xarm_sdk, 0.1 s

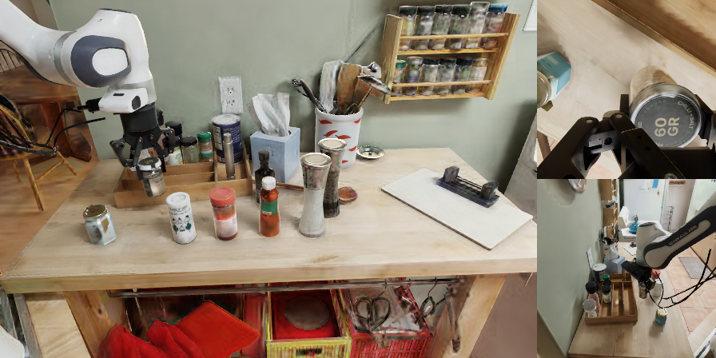R 402 153 125, -2 -2 -100, 100 -5 -2, 56. Camera 165 -562 510, 56 66 -51, 75 -66 -3
arm.set_servo_cartesian([402.1, 153.1, 124.9, -178.8, 1.3, 87.1])
arm.set_gripper_position(538)

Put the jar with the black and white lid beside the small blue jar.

arm.set_servo_cartesian([341.4, 106.5, 108.9, -179.8, 0.1, 100.3])
arm.set_gripper_position(151)
